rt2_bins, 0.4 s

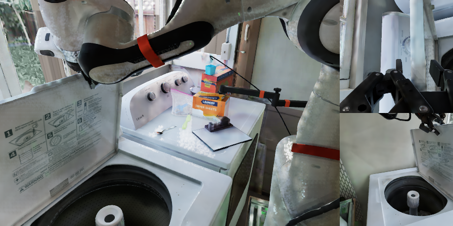R 627 -61 384, 43 -56 -71, -81 12 -58, 45. Camera 130 475 606, 34 -83 -44, -93 -38 0

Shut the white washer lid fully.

0 91 134 117 120 123 122 122
